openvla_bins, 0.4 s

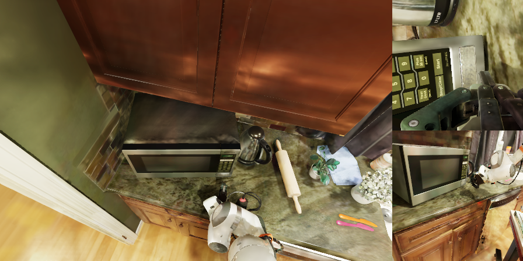R 139 277 1021, 18 -41 89, -11 89 44, 0. Camera 1054, 1 -59 -81

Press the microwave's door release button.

131 111 147 128 128 128 0
